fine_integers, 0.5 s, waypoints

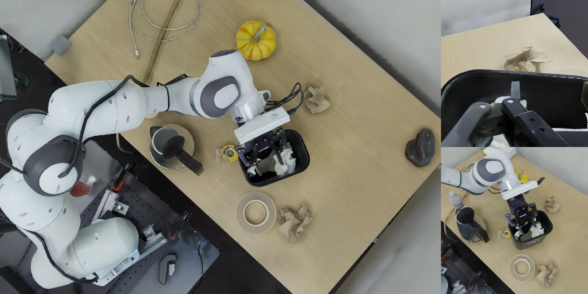R 473 -219 187, -35 -80 -49, -91 41 0, 62. Camera 333 -157 1354, 8 7 -99, 65 -76 0
47326,-21902,18728,11773,-18156,6914,6199

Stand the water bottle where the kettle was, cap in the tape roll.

47853,-20569,20460,11831,-18245,6838,6126
